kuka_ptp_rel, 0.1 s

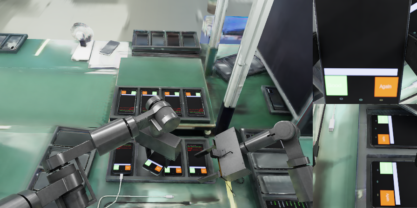R joints 141 -75 -109 -67 70 98 -66, 515 -139 98, 0 71 -71, 100 1 1, 94. L joints -142 -111 151 -51 -36 90 -29, 566 14 65, 4 -6 -100, -52 -86 3, 74. Camera 23 47 914, 71 -2 -71, 0 -100 3

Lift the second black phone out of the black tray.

R: PTP_REL {A1 0.18, A2 0.26, A3 0.01, A4 0.80, A5 -0.07, A6 -0.16, A7 -0.46}
R: GRIP(93.8)
L: PTP_REL {A1 0.16, A2 0.08, A3 0.96, A4 -0.90, A5 -0.84, A6 -0.78, A7 5.80}
L: GRIP(62.0)
